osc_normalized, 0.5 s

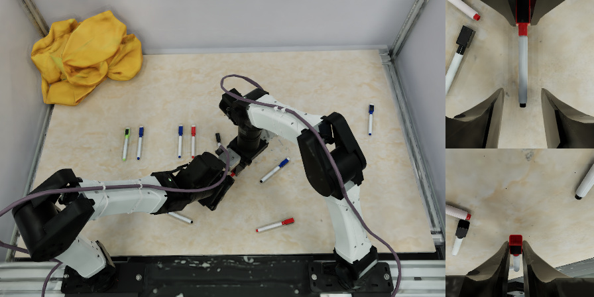R 285 -34 48, -8 5 -100, -68 -73 2, 12. L 222 25 44, 48 -44 -76, -68 -73 -1, 38. Camera -162 -22 975, 48 3 -87, 0 -100 -3

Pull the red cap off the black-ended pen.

[0.000, 0.000, 0.000, 0.000, 0.000, 0.000, 1.00, 0.006, -0.008, 0.001, -0.011, -0.009, -0.005, 0.12]
